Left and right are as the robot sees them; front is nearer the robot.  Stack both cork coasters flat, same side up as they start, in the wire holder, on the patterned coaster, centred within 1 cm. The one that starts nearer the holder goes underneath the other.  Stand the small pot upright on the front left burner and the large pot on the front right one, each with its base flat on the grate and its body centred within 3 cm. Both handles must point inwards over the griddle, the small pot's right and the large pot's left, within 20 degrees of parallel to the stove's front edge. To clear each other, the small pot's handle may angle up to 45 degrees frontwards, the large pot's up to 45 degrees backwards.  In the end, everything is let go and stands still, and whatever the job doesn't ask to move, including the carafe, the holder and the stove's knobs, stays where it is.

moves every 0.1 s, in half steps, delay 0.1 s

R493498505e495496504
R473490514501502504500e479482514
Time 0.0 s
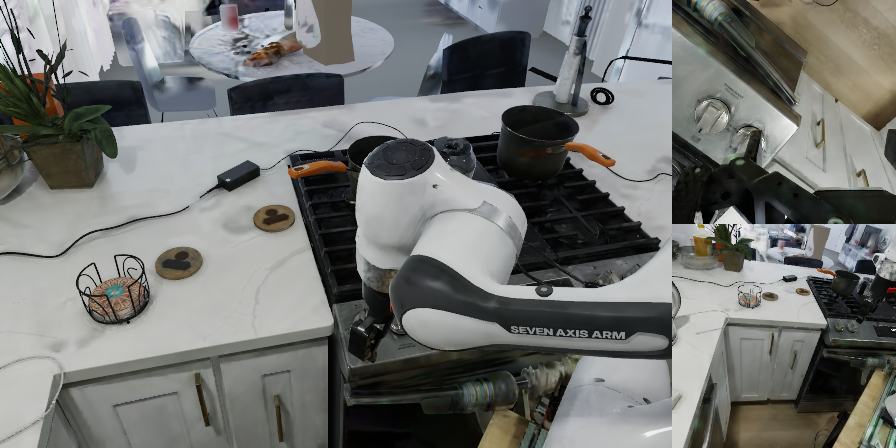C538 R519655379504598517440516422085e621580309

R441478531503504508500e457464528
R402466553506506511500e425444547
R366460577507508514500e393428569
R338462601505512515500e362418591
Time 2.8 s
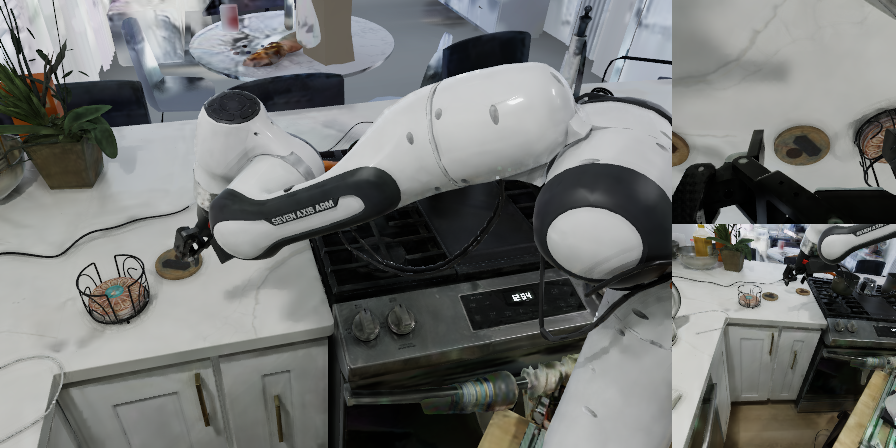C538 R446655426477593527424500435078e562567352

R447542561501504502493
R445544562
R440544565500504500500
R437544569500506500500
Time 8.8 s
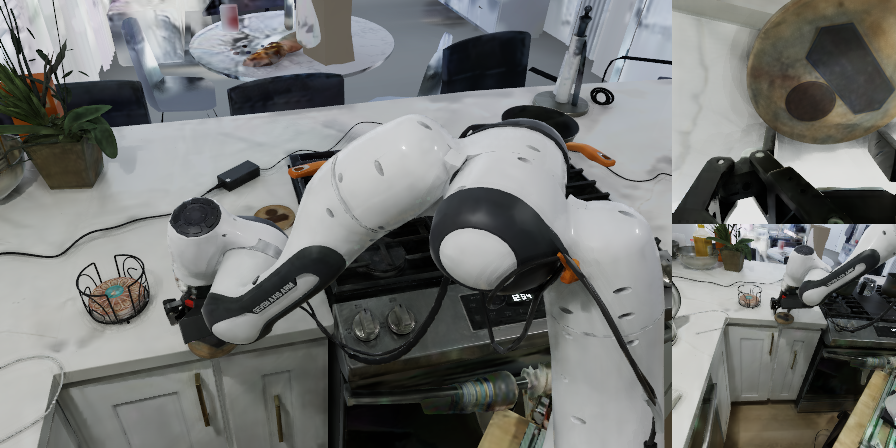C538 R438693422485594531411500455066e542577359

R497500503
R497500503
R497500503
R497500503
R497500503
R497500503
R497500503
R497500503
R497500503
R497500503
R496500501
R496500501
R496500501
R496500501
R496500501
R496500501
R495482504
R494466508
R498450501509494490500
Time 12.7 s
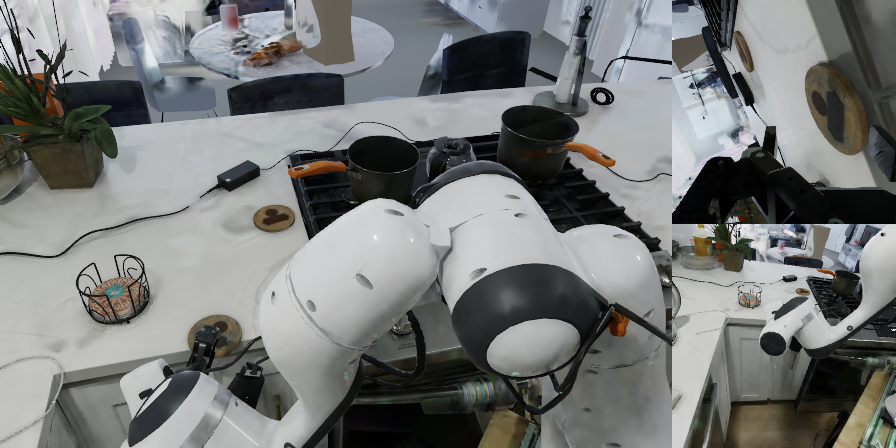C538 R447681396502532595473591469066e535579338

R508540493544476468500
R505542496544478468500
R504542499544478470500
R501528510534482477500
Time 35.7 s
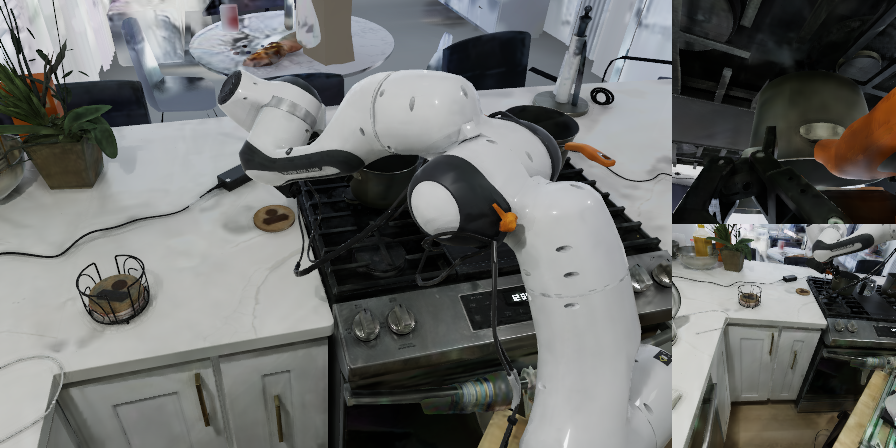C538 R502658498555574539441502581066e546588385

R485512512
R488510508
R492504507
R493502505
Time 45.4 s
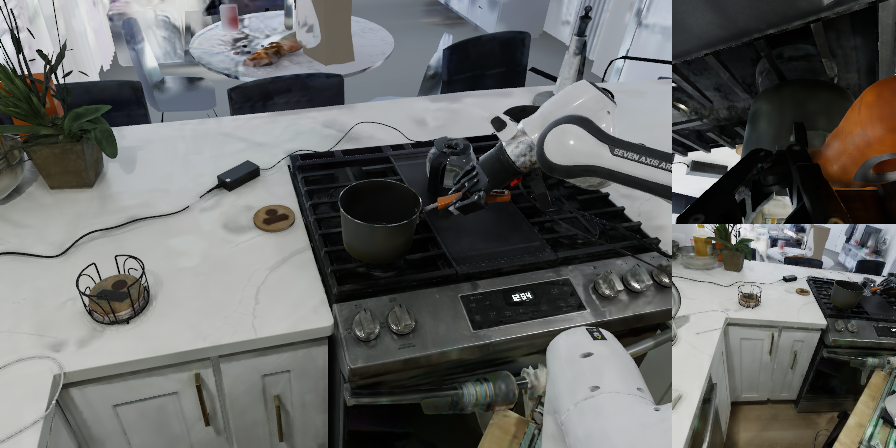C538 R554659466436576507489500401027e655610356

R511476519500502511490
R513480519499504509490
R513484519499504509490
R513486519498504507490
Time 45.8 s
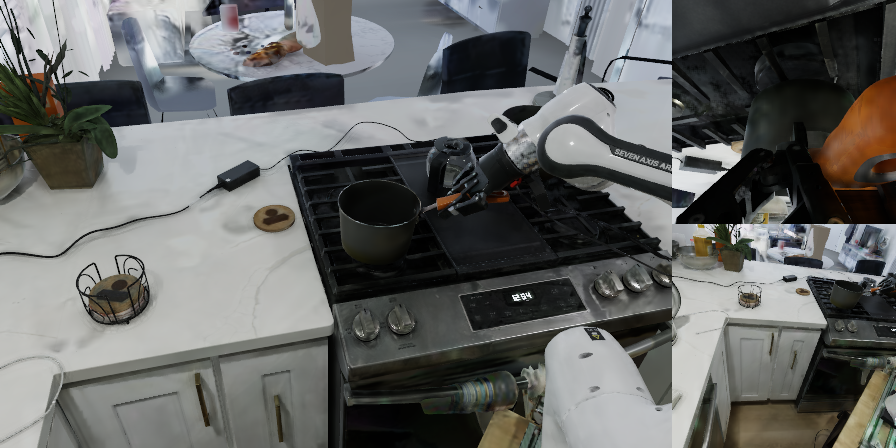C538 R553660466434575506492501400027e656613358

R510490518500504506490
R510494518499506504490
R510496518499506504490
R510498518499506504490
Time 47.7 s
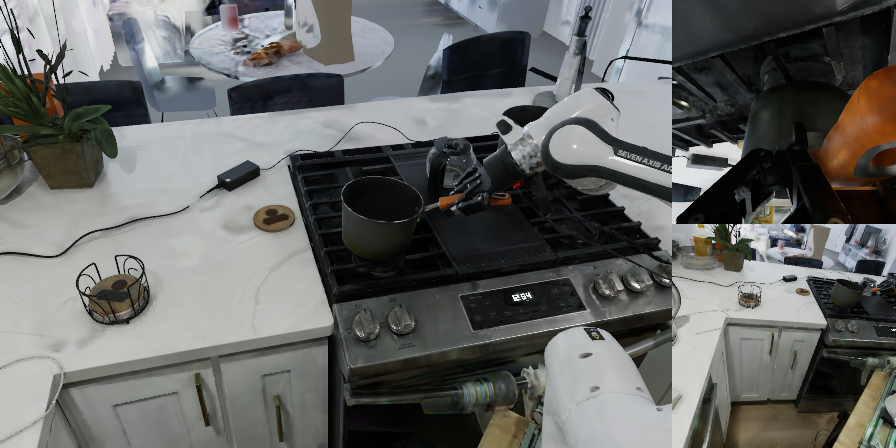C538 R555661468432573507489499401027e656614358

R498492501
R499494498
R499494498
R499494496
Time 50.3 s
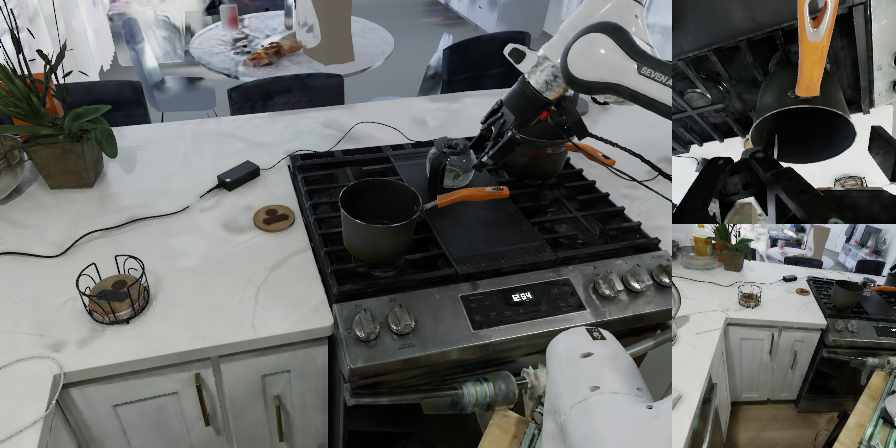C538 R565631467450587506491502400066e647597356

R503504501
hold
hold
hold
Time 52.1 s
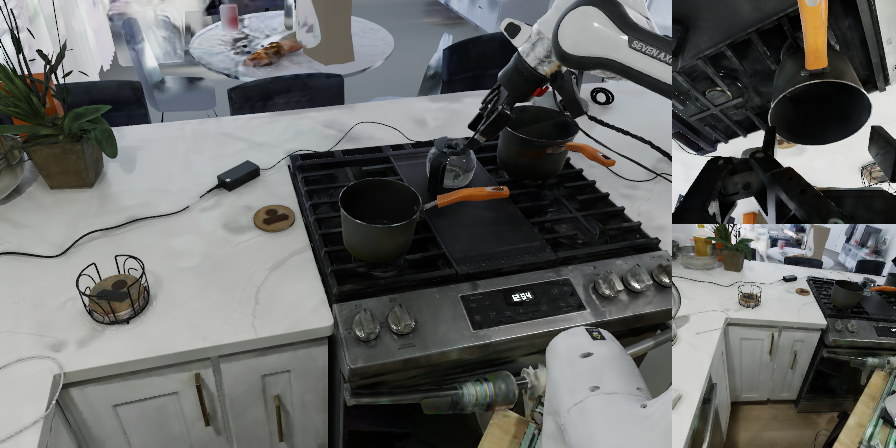C538 R561619471454588513474500403066e639588356

R400412554512558479500e323380473
R375430561512560479500e300388481
R353456564510560480500e281404492
R334488571506558481500e265424506
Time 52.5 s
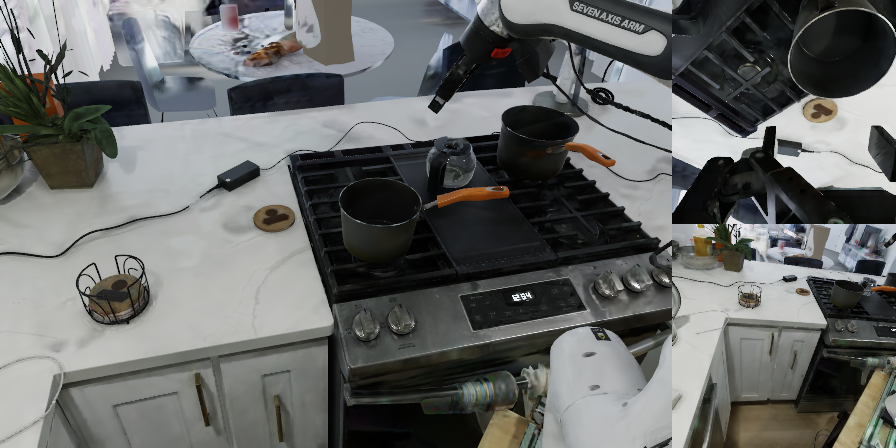C538 R543604475463589526450505413066e618574353

R319524576505556483500e257450520
R308562580504556486500e255476533
R306600583502554489500e259504544
R311636583499552492500e272530557
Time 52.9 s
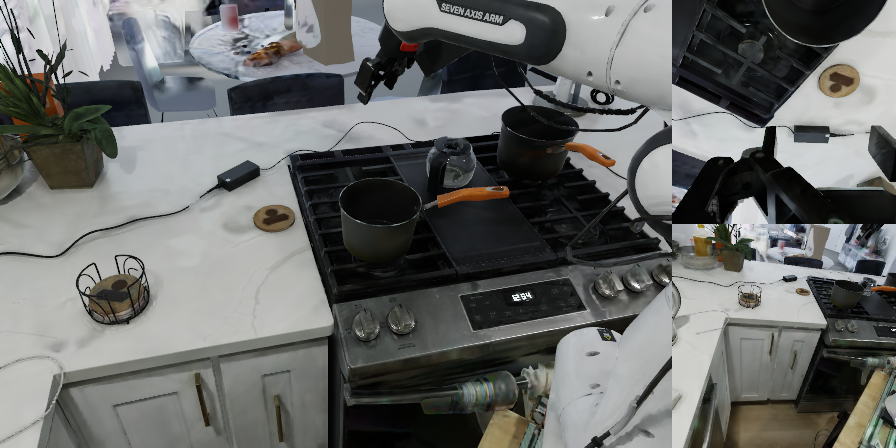C538 R513605481475591534431508428066e588566355

R323668581497548497500e289552568
R339692578496546499500e310572575
R359702569494544500500e334584575
R381704559491540503500e359592575
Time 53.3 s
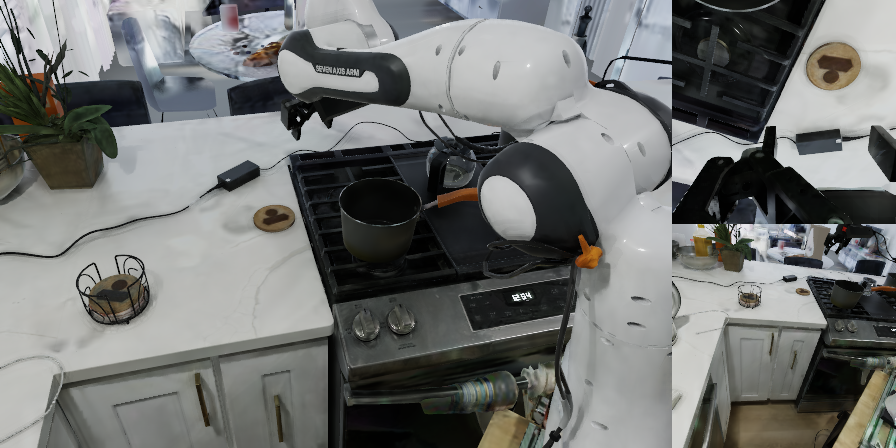C538 R484631487485593535416507446066e558571362

R401696552491538505500e383594571
R425680545492534507500e408588564
R444652539492528507500e431578556
R460618531494522506500e453562546
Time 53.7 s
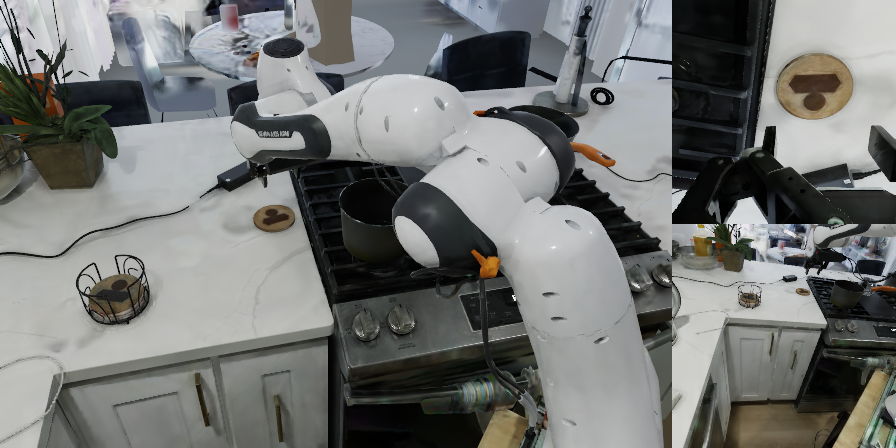C538 R468662491491595531408504461066e539583371

R476574528496516508500e474542535
R489534523500510506500e489522523
R497506520500506506500
R502494516500504506500
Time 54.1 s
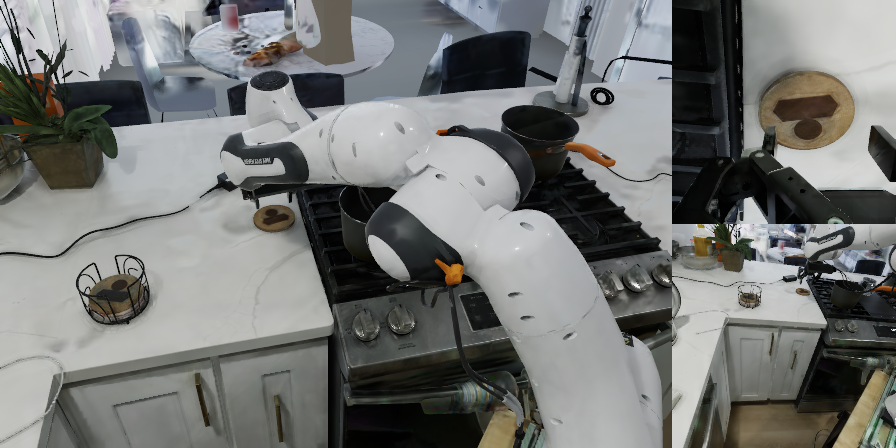C538 R464675493493595529405503468066e533591375

R503492514500504506500
R506498511
R505500509
R505502507
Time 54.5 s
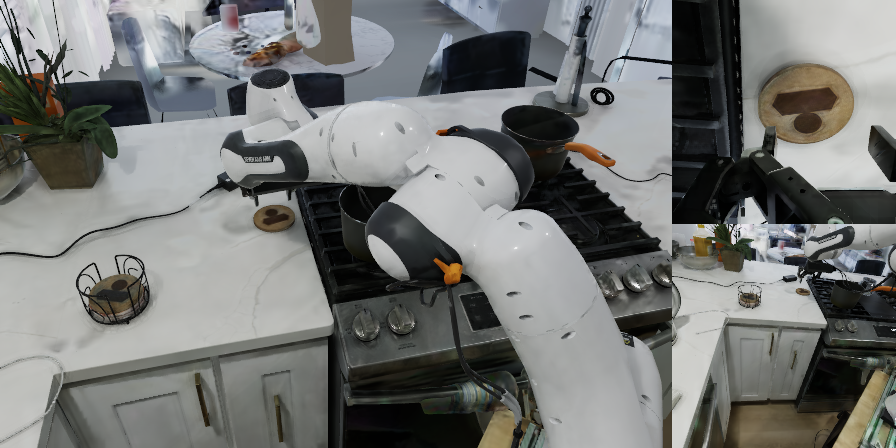C538 R463674494492595529405502469066e533591376

R504500505
hold
hold
R499498496
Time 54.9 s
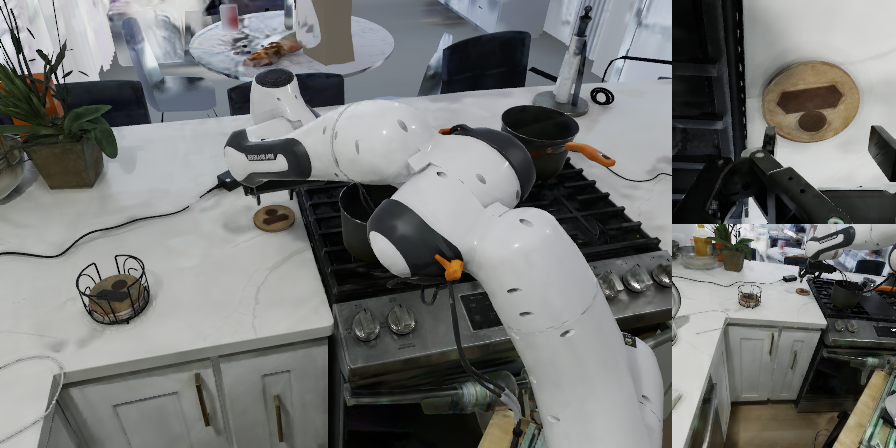C538 R464675495491595529405500470066e534591377

R499498496
R501498496
R503498497
R503498497
R503498497
R503500497
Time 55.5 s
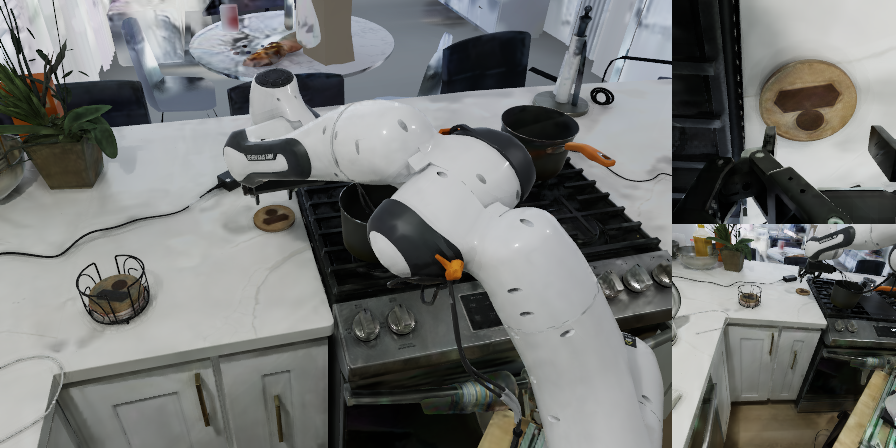C538 R463674495491595529405500469066e534591377

R503500497
R503502497
R503502497
R503502497
R503502497
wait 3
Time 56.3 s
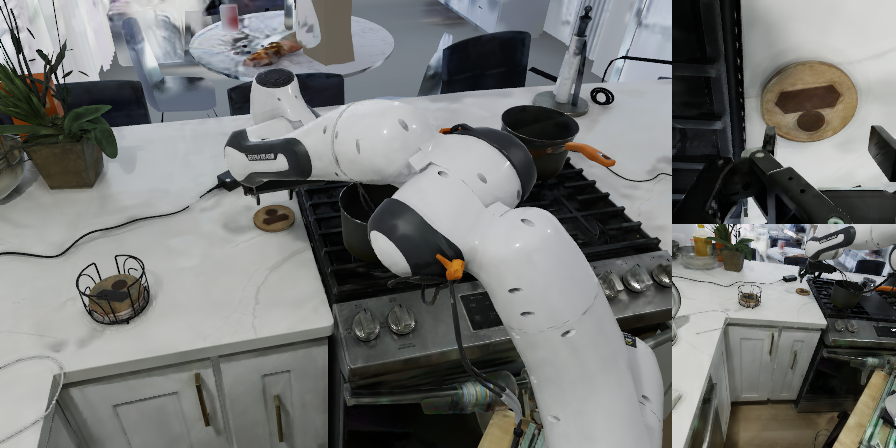C538 R464674495491595529405500470066e534591377

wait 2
R495508515
R490518531
R482532557
R474544583
R471548593
R467558599
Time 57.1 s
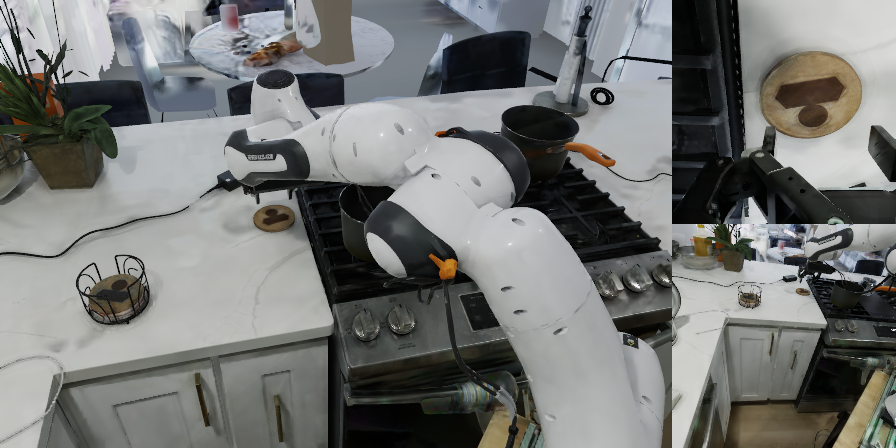C538 R463677499490595530404499471066e533595380

R463562600
R465554587499494496500
R469558568499494496500
R474562552499494498500
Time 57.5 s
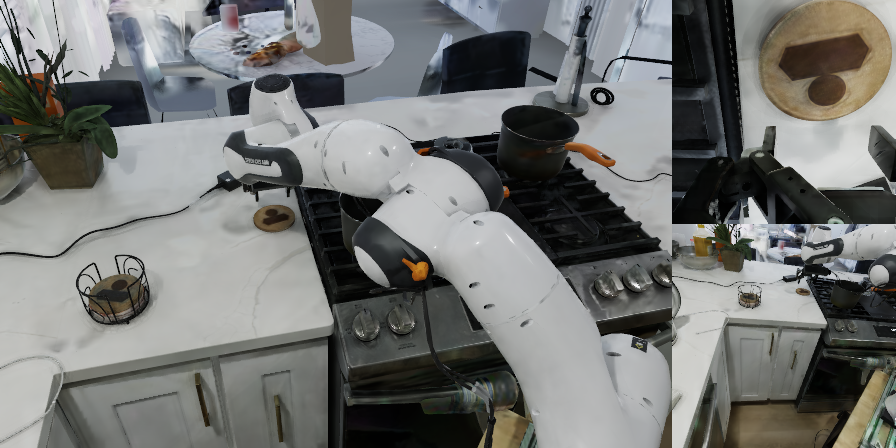C538 R460683510491595530404500472066e530607389

R481560526497494499500
R487556507497494499500
R490538478497494499500
R490522459500492500500
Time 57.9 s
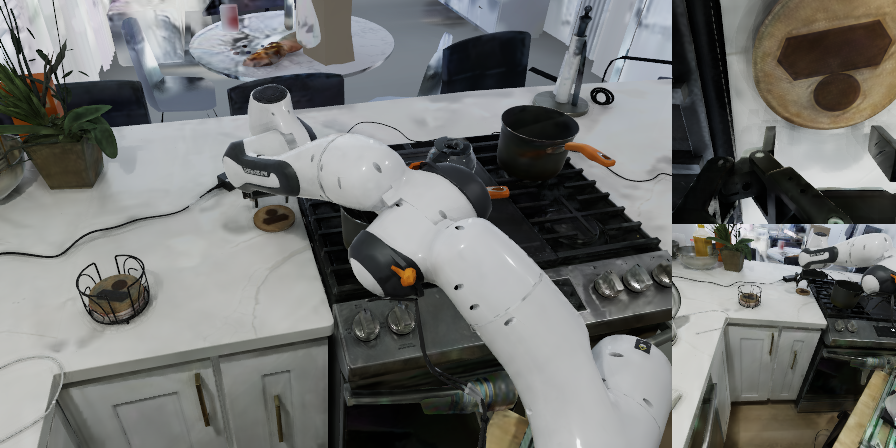C538 R459690513491595530404500471066e529614392

R487514433500490500500
R488508407499488498500
R498504416499490498500
R507502411499490496500
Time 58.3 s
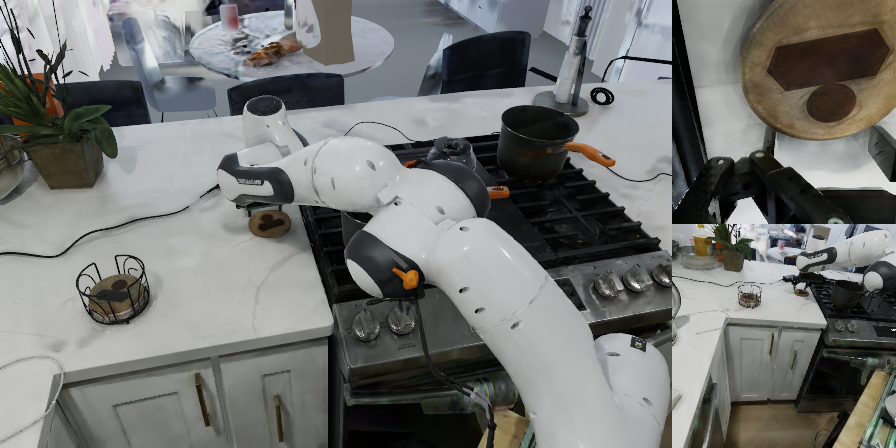C538 R455692506489595530405499469066e527610388

R512502409499490496500
R518502426501492496500
R519502421501490496500
R519500415502490495500
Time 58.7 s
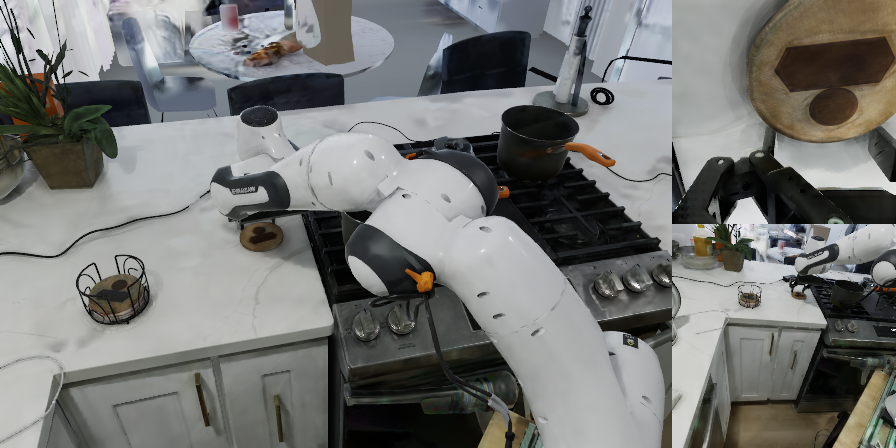C538 R452693493487595529406498466066e527601380

R520500431502492495500
R518498424502492495500
R518498419502494495500
R519498434502496495500
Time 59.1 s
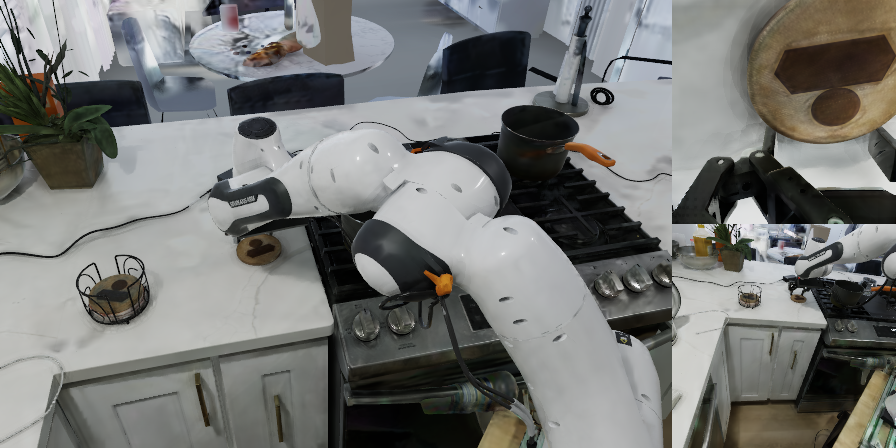C538 R452693482486595529407498462066e529594373

R519496428
R519496421505500496500
R519496438
R520496429
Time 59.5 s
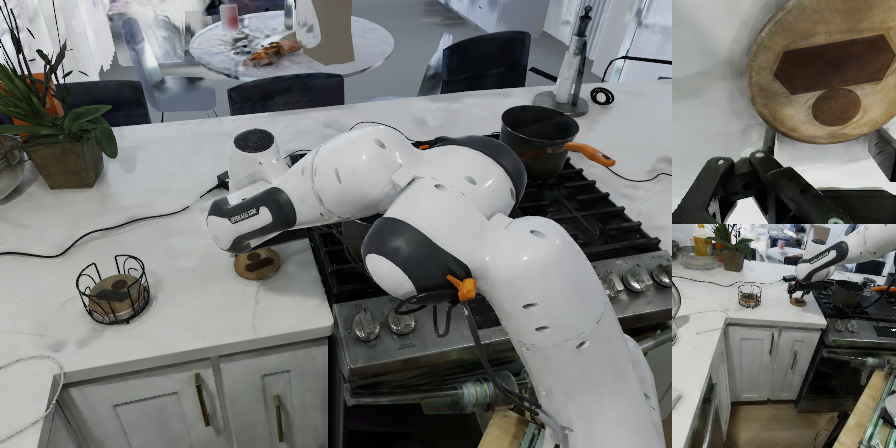C538 R452693470487595529408499461066e531588367

R520496425
R519496440
R519494432
R520494425
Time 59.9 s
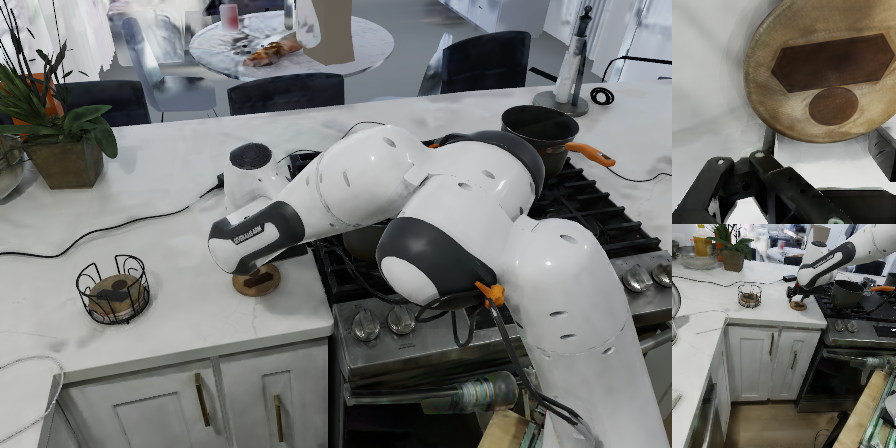C538 R453693459487595529408499460066e534583361

R519494440
R519494434
R520494429504502501500
R519494445
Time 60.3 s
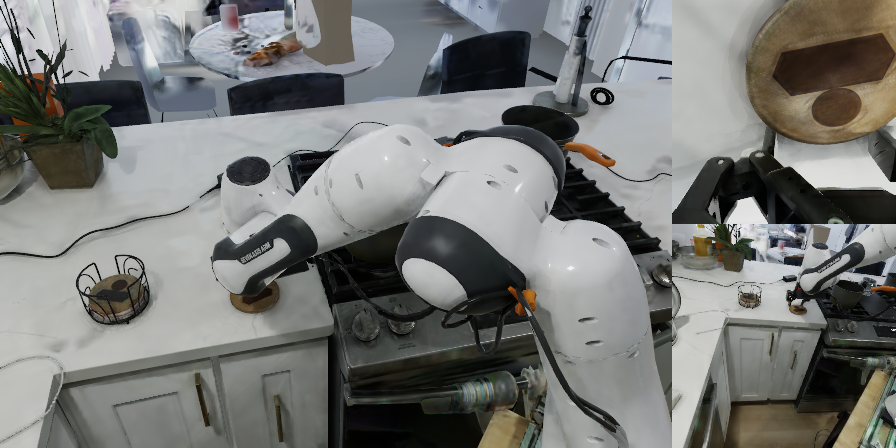C538 R454693448487595529408500460066e538579356

R517492441
R517492445
R517492452
R515492463
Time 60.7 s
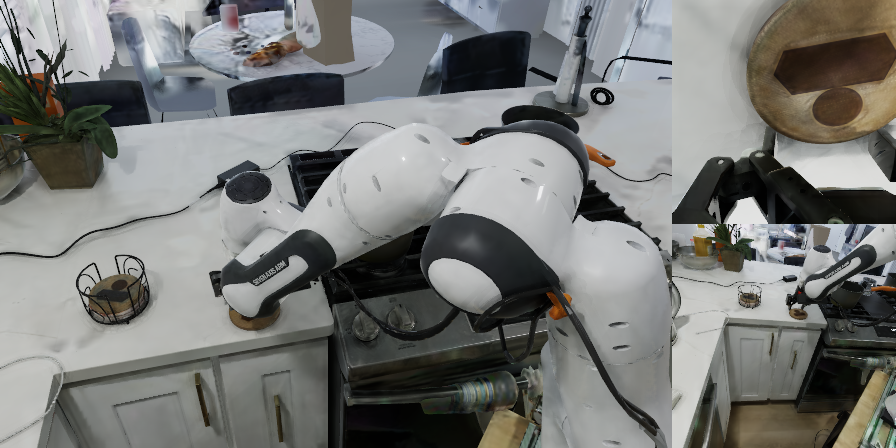C538 R455693437487595530408500460066e542576352

R512492473
R510492481
R511492488
R507492491
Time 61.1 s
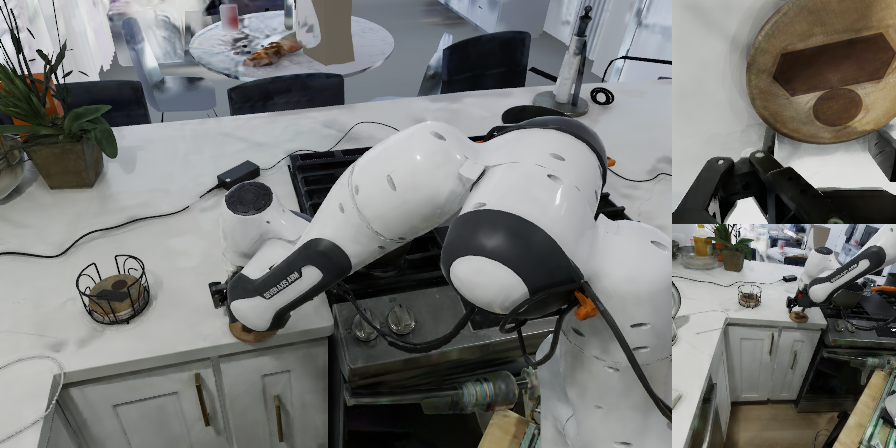C538 R456693430487595529408500460066e545574350

R508492493
R506492498
R506492498
R506492498504504501500
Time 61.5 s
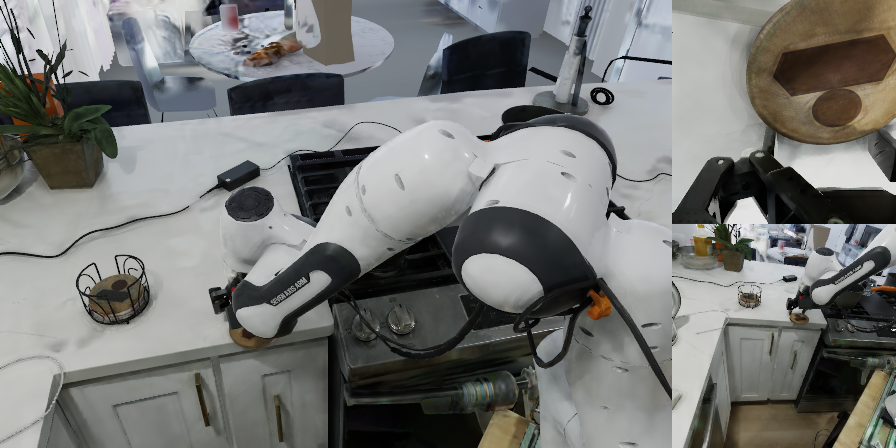C538 R457693427487595529408499460066e547573349

R505492502504504501500
R503492508
R502492512
R502492516
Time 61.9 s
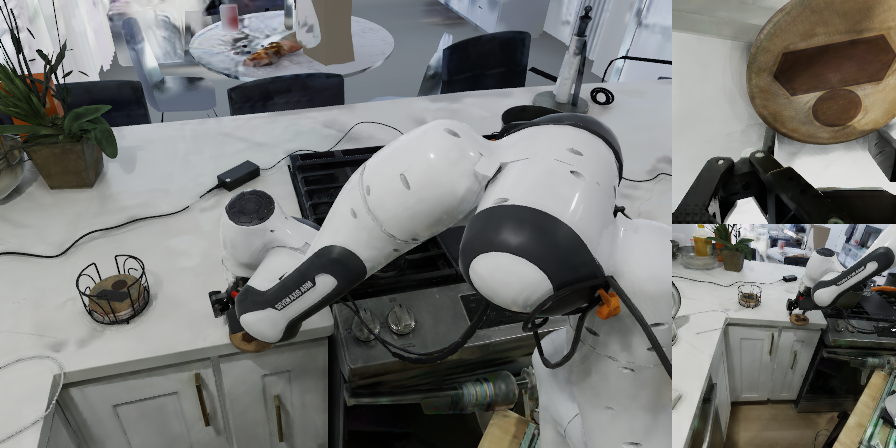C538 R457693425486595529408499461066e548572349

R502492516
R502492516
R502492516
R499492515
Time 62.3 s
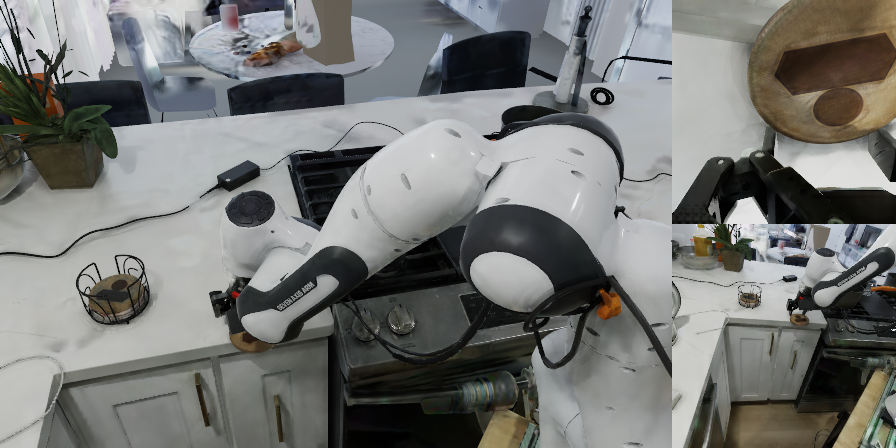C538 R458693426487594530408500461066e548572349

R498494511
R494494506
R493496505
R494496502
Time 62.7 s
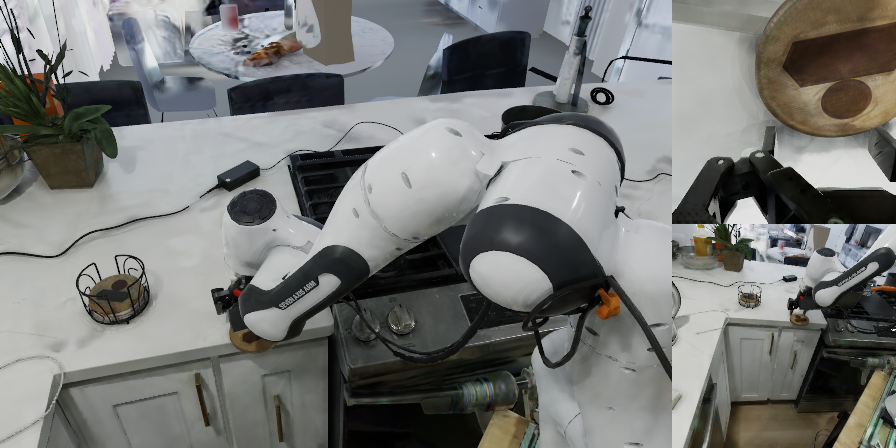C538 R458693427487594531408500462066e548572349

R494496502
R497498503
hold
hold
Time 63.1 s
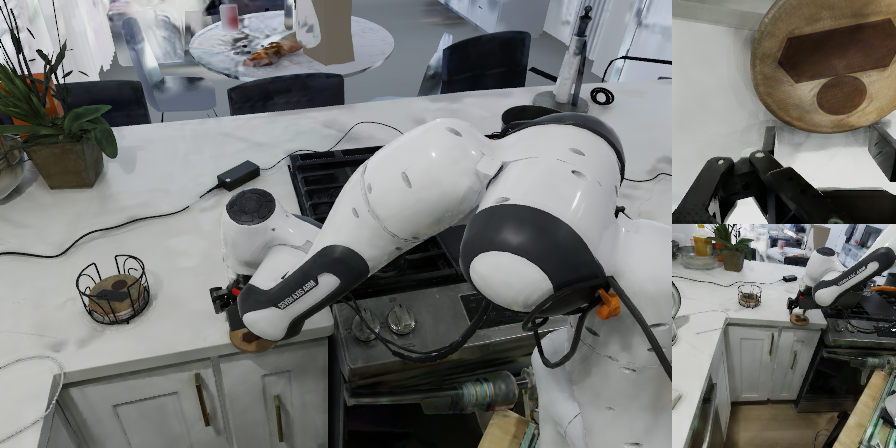C538 R458692427486594531408499462066e548572349

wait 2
R499486504
R499468509501500497500
R501452502509494490500
R507442491516490484500
R511446471522486478500
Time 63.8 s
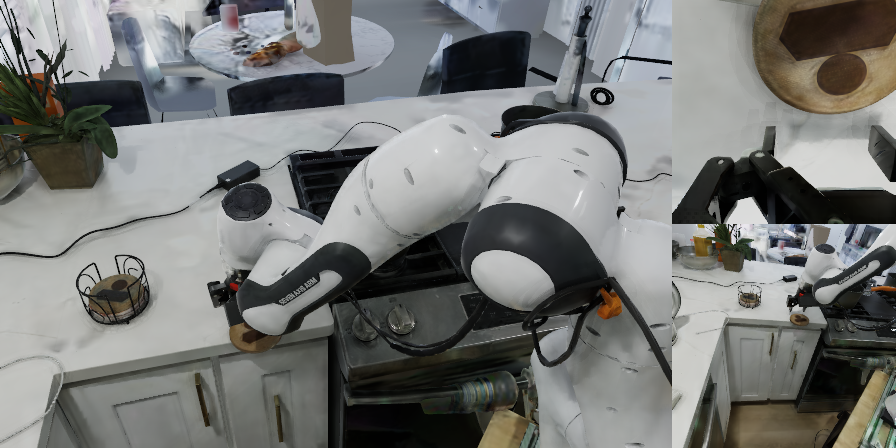C538 R457688429488593535408503460066e549571348

R515454459527482474500
R518462454530480470500
R520466453532480470500
R521468452534480469500
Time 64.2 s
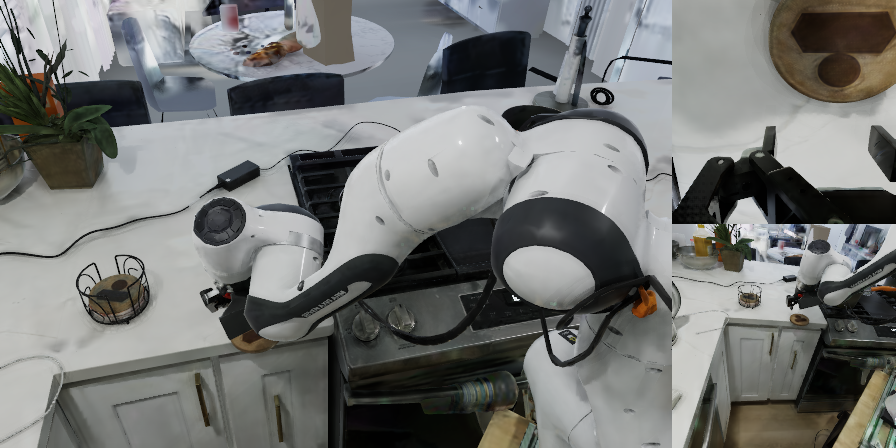C538 R457681425496587549414522453066e554569347

R522470454534480469500
R523480452534480469500
R526490448532478470500
R530500445532478470500
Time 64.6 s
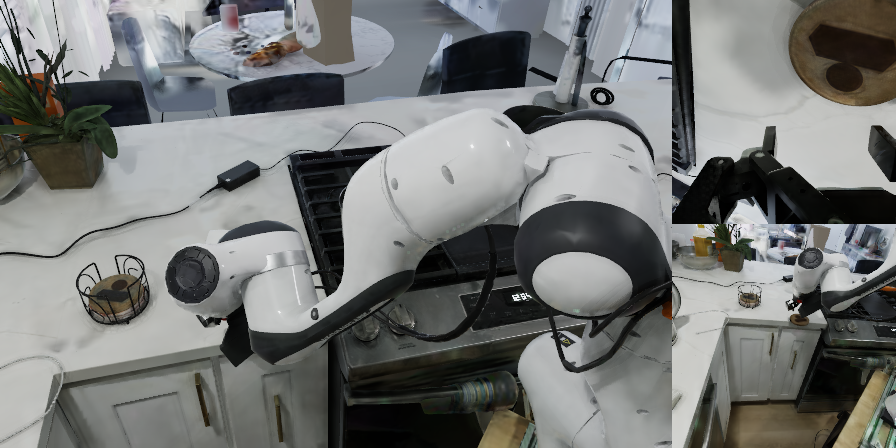C538 R459677419502576565425544451066e555569344

R531506443533478467500
R531508443533478467500
R531508443535478467500
R530510445535478467500
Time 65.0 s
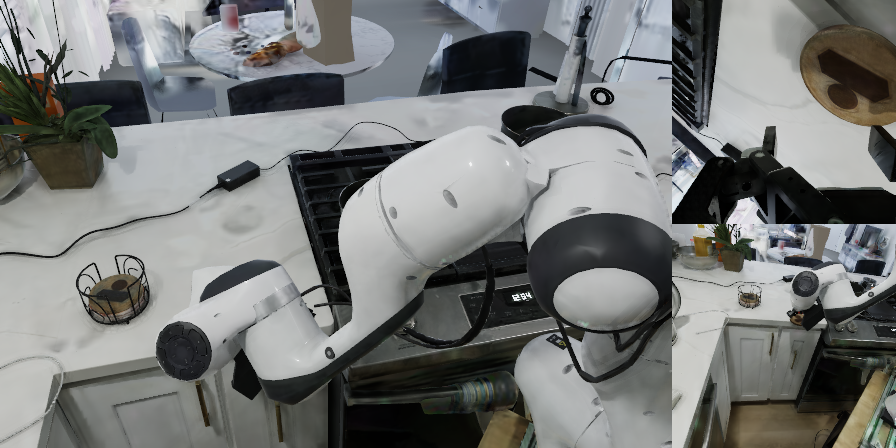C538 R461677412504562578439564453066e555569341

R528512448537478466500
R527512450537478466500
R527512450539478467500
R526514453539478467500
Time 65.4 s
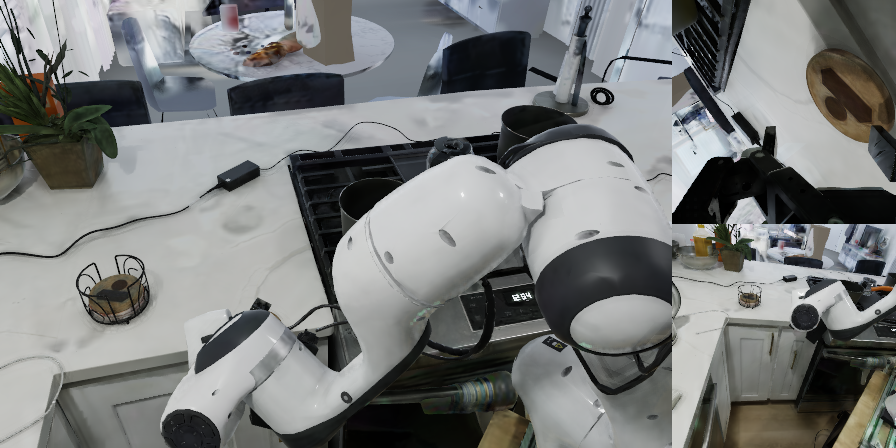C538 R463678404503546589456580460066e553570337

R525516455539480467500
R520528467539480465500
R516536480541478465500
R513546489541478465500
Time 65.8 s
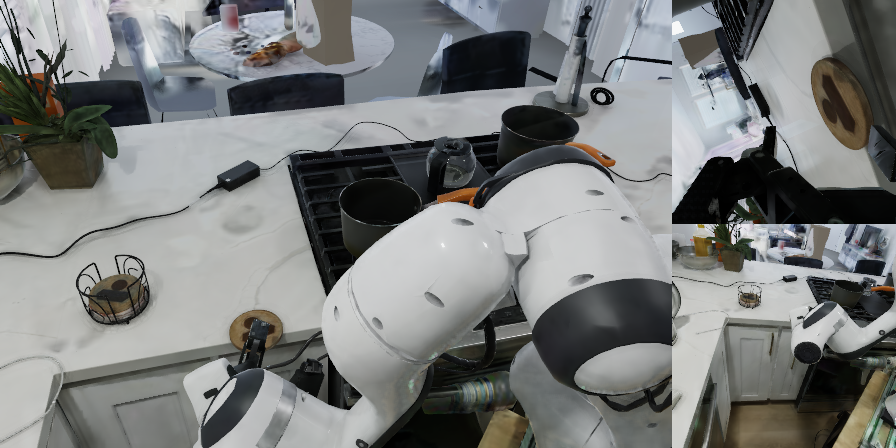C538 R465680398497528596473592472066e548572329

R513552495542478464500
R510552499541480466500
R509550501540480469500
R507538513530486477500
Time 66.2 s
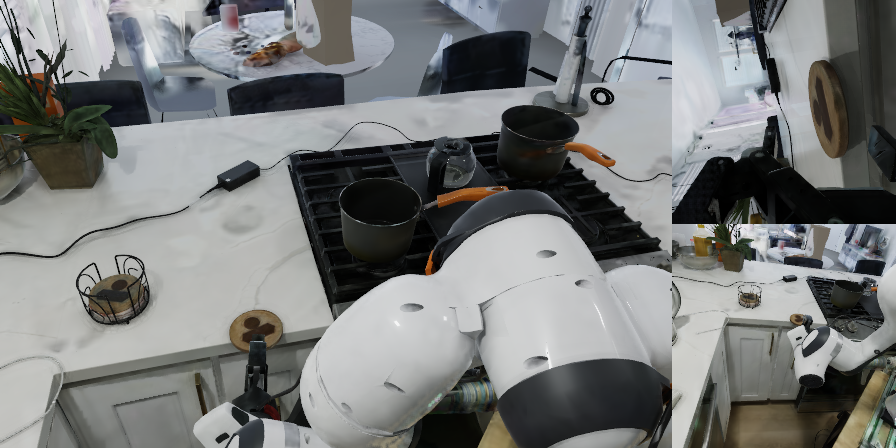C538 R466686398489511599490599488066e539579321

R505528521522492484500
R505516526513496489500
R501508527508500493500
R502504525504502494500
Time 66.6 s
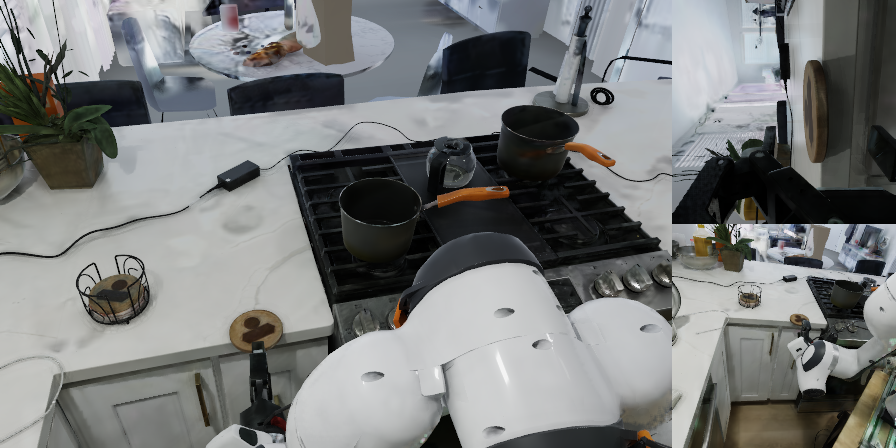C538 R466690399483501599498600499066e534585315

R503504527
R503506527
R504508528
R503510527
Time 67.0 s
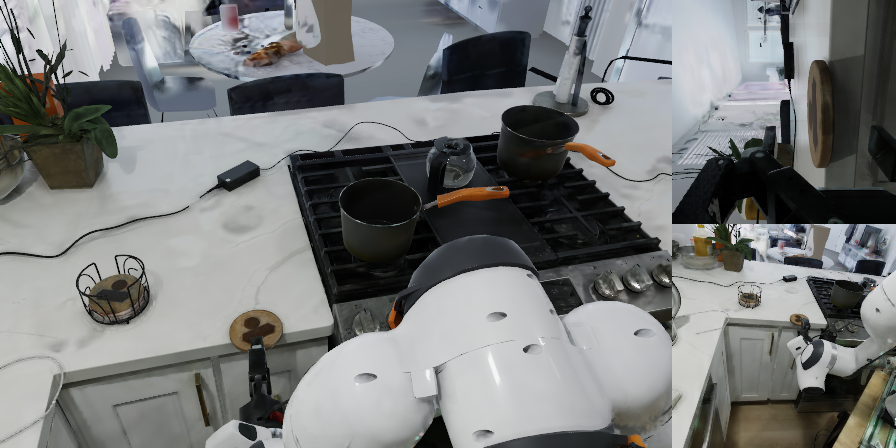C538 R465690402483499599499600501066e532586315

R505512521
R505512515
R506514511
R505514509
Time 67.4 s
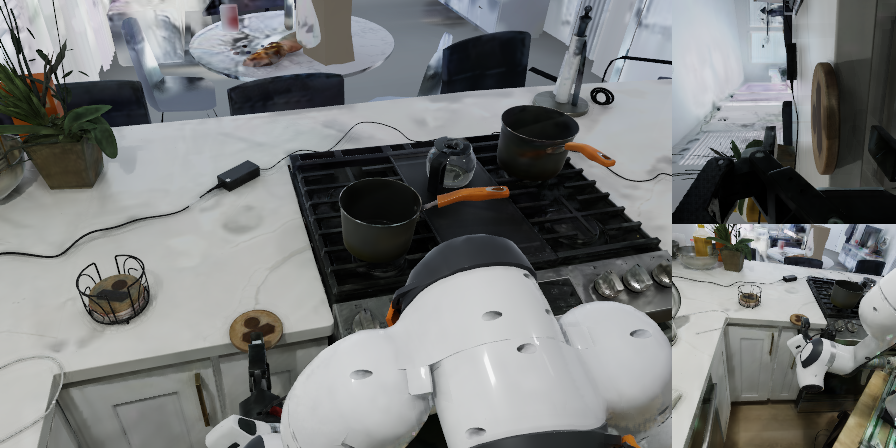C538 R465689404483498599499600502066e532587316

R505514509
R506514511
R505514509
R504512505
R501508502
R499504498
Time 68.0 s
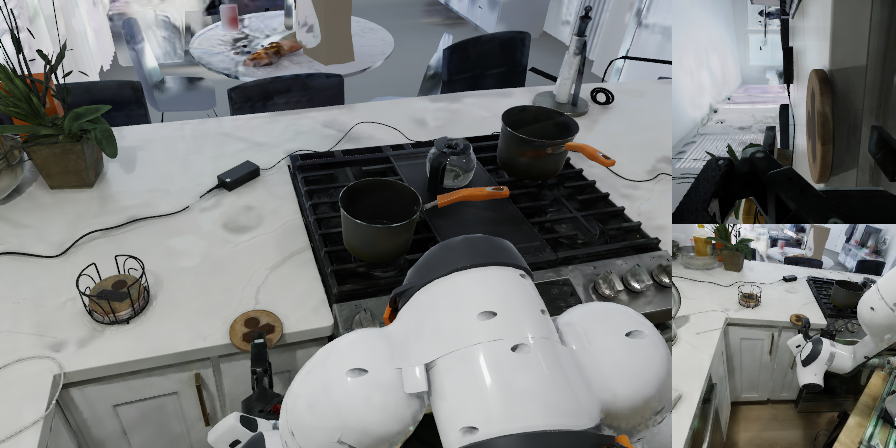C538 R466691406484499599500600501066e531587316

R499502496
R499500496
hold
hold
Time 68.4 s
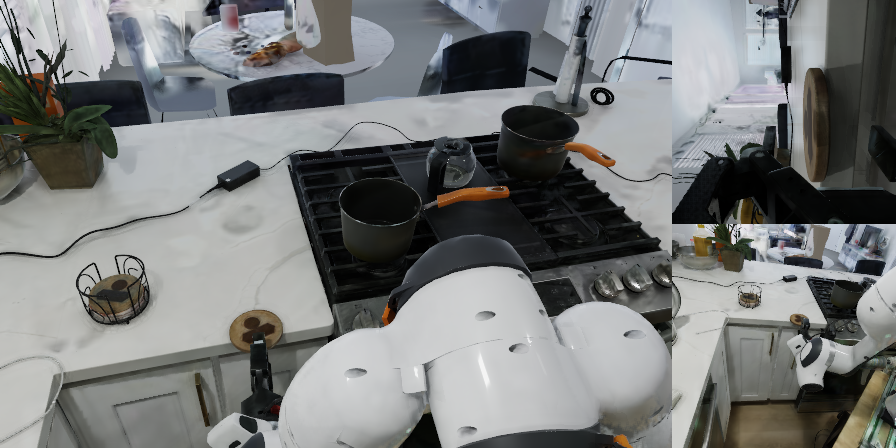C538 R465691405484500599500600500066e531587316

hold
hold
R501496502500500500460
R501496502500500500460
R501496502500500500460
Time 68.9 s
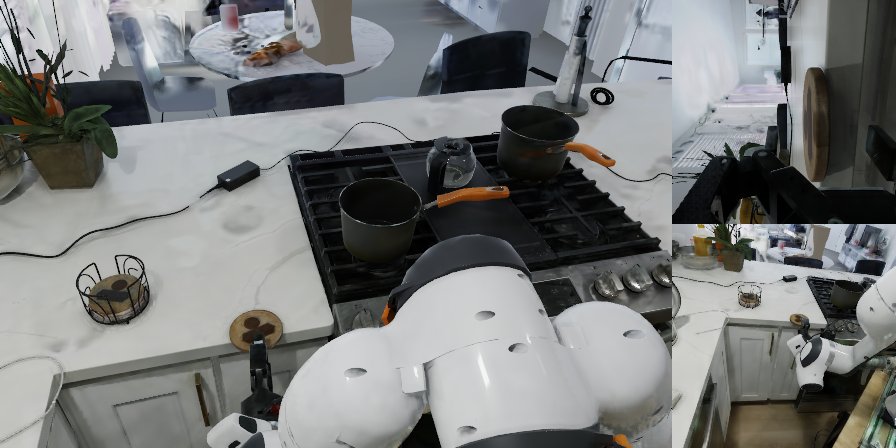C538 R465691405484500599500600500059e531587316

R501496502500500500460
R500496500500500500460
R500496500500500500463
R502496499500500500472
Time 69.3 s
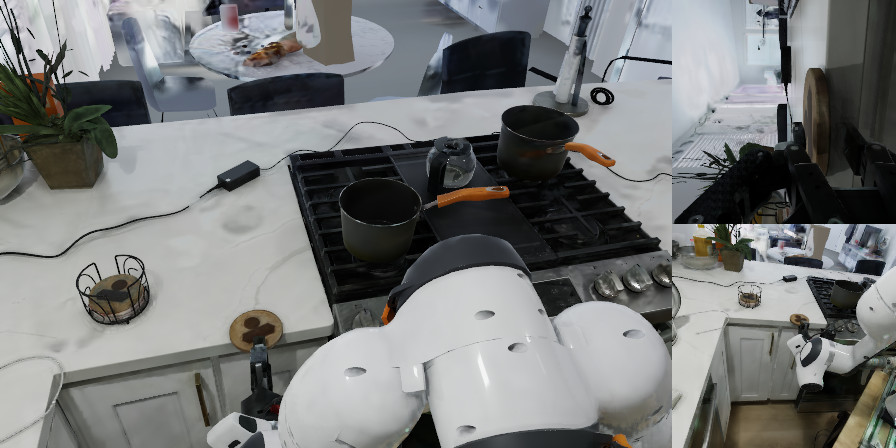C538 R465691405484500599501600500024e531587316

R502496499500500500481
R500480500500500500490
R496464501498500501490
R471432508496496499490
